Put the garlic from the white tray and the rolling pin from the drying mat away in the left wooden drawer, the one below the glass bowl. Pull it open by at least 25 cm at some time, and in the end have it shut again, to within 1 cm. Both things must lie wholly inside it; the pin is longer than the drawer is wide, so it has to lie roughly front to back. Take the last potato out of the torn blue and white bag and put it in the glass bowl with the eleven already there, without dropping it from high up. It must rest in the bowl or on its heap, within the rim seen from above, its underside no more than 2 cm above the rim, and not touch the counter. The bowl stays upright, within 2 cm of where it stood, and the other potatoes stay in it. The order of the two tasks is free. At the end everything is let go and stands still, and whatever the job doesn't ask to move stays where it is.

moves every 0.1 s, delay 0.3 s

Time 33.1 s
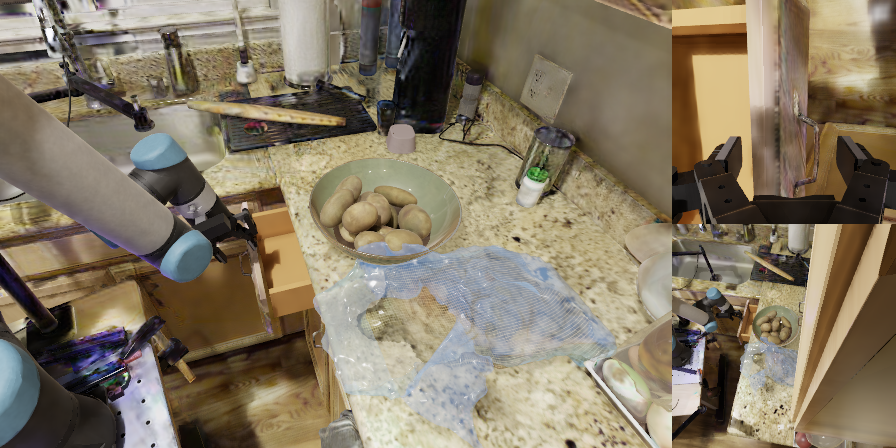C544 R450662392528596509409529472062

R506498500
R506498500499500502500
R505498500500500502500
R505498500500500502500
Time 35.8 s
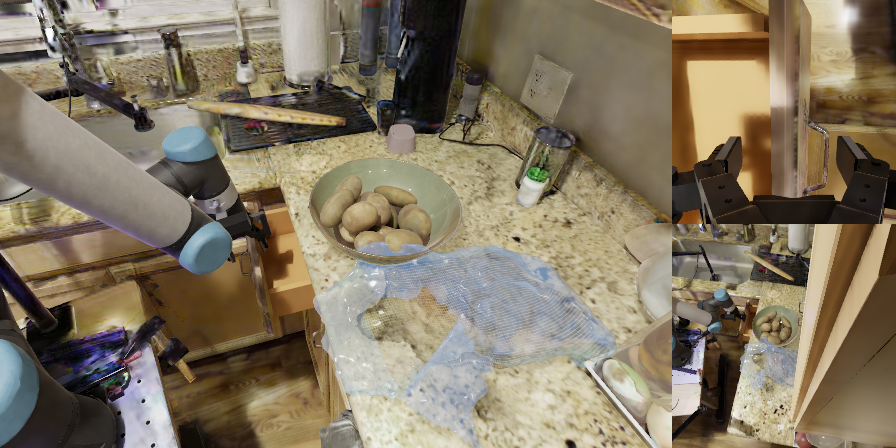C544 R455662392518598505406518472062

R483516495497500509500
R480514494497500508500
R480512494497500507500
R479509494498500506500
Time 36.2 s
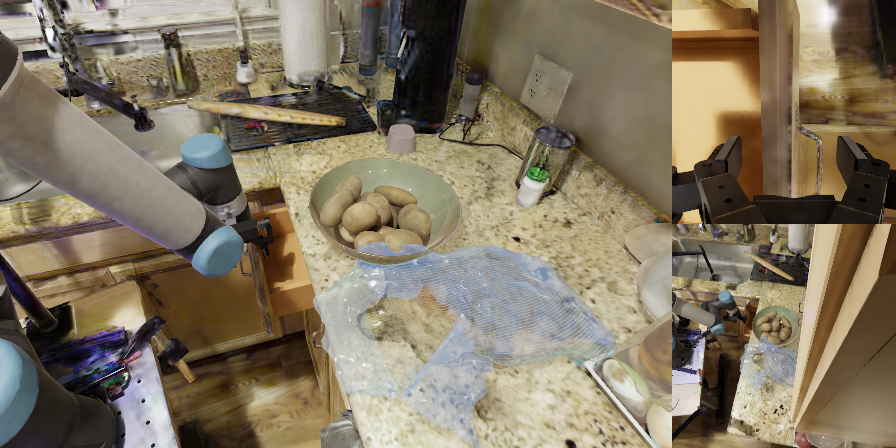C544 R454668392508600503405509471062

R477507493498500504500
R474506492499500503500
R473504492
R472503491499500502500
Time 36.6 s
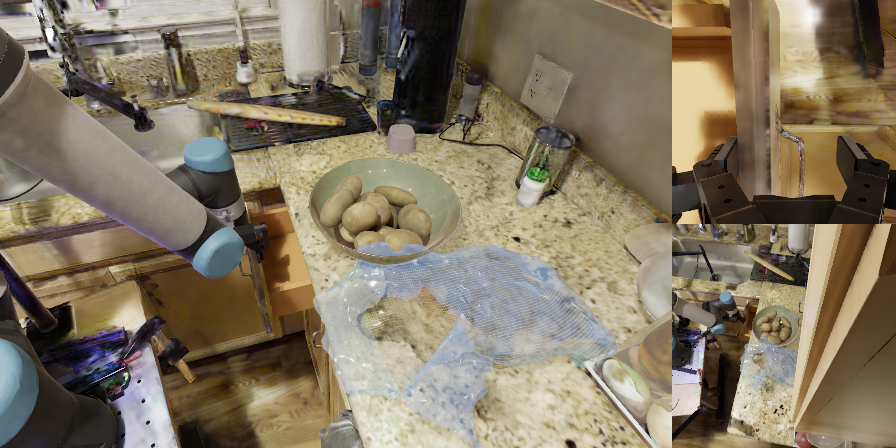C544 R450670391503600501404503471062

R472502492
R475502492
R475502492
R475502492
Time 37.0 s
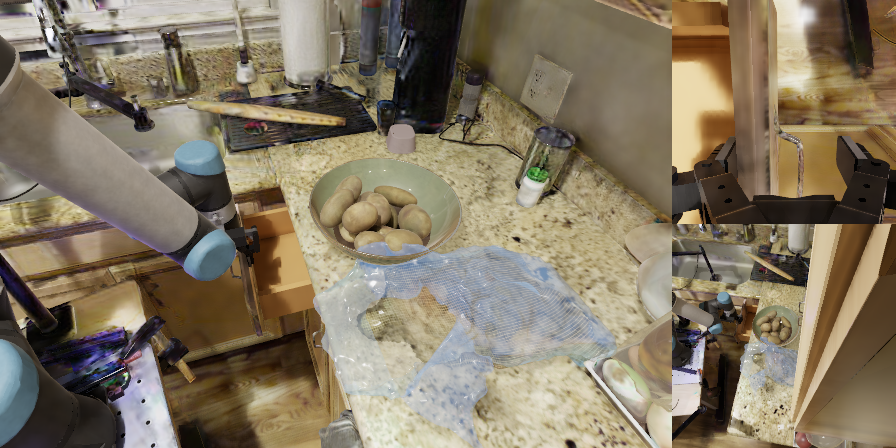C544 R445671389501600501404502471062

R474502492
R473502492
R473502492
R473501492
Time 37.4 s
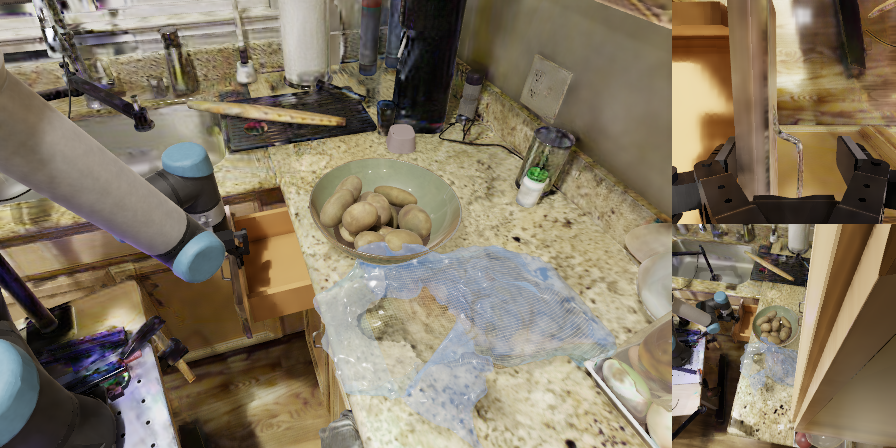C544 R440671388501600500404501471062

R473501491
R476501492
R476501492
R476501492
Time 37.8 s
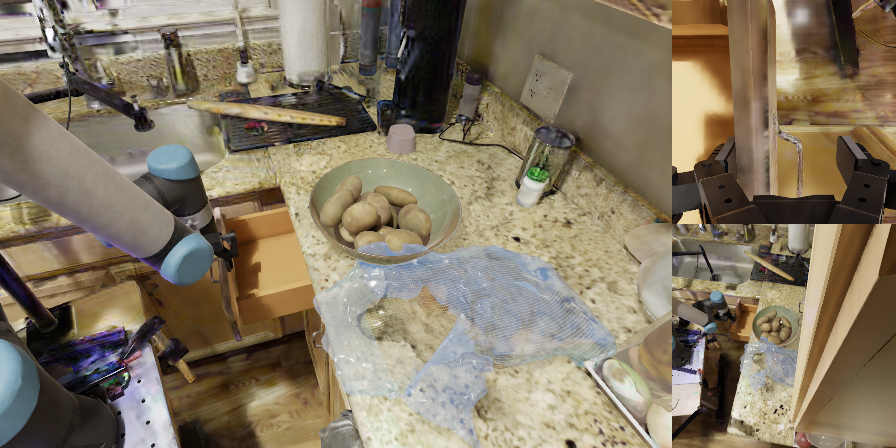C544 R434671386501600500404501471062

R475501492
R474501492
R474501492
R474501492
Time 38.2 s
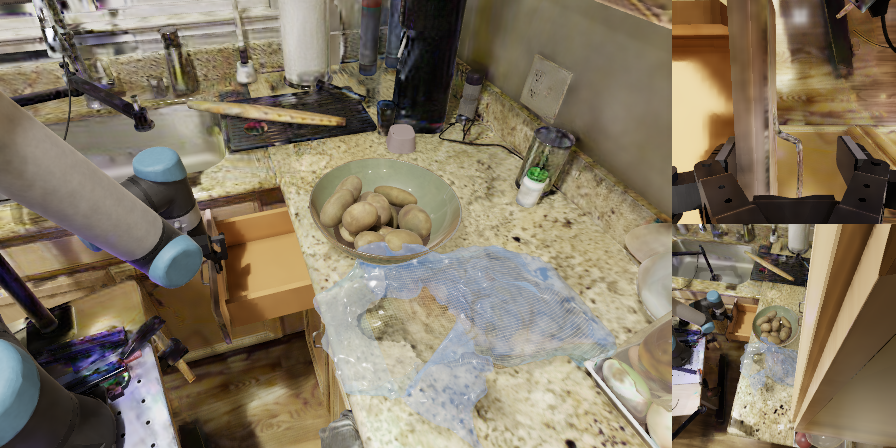C544 R428671384501600500404501471062

R474501491
R476501492
R476501492
R475501492
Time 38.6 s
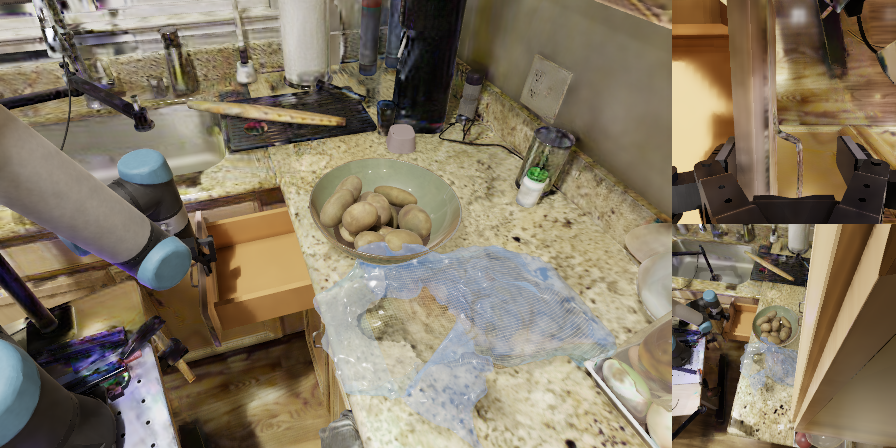C544 R423671383501600500404501471062

R476501492
R479501493
R483501494
R488501495
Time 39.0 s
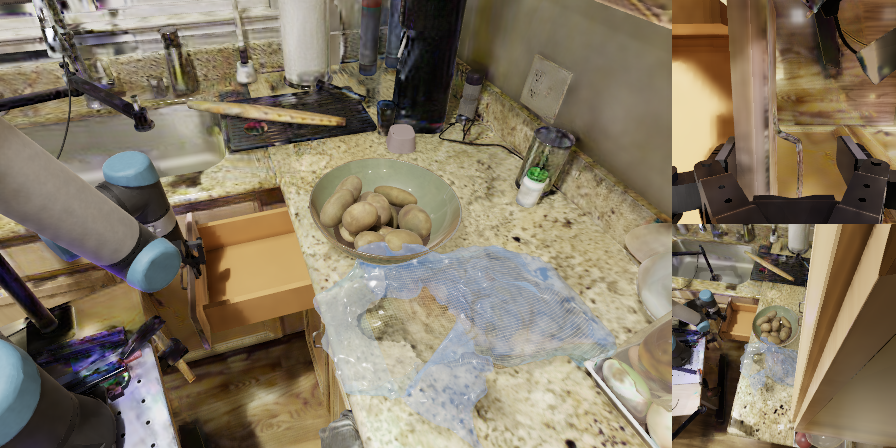C544 R417671381501600500404501471062

R492501496
R497496498
R502491500
R505487501
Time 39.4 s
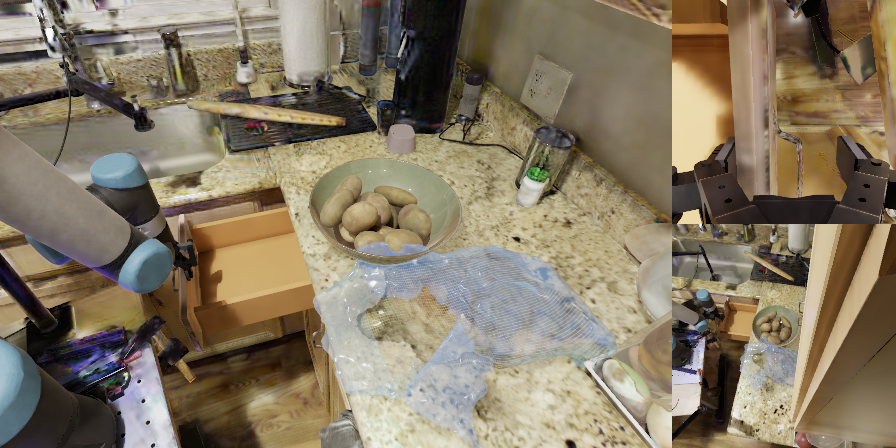C544 R414671380501600500404501471062

R506483501
R505480501
R504478500
R503476500
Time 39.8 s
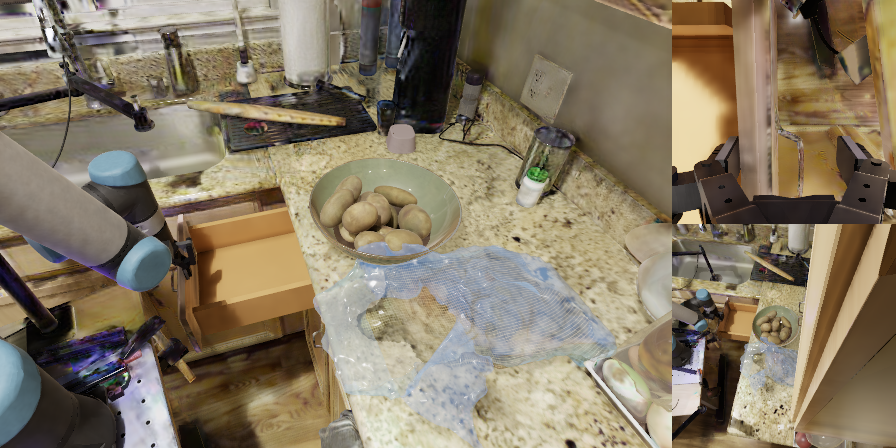C544 R414669380501600500404501471062

R503476500
R503475500
R503475501
R502479501
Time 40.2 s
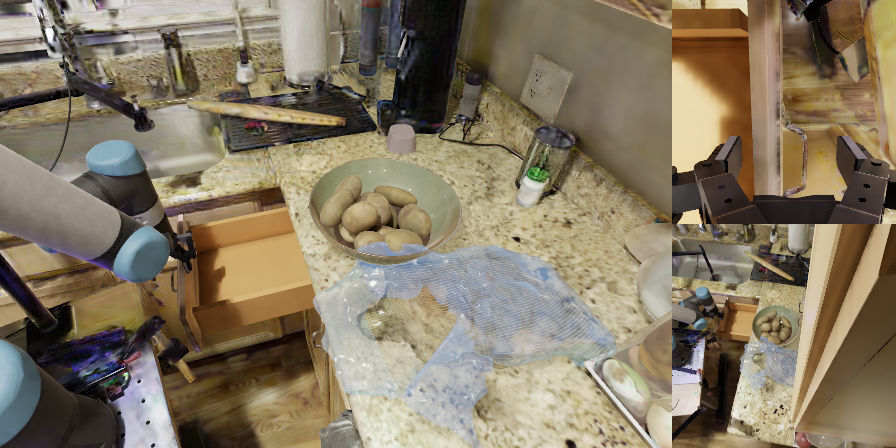C544 R415664380501600500404501471062

R501485500
R501491500
R500496500
hold
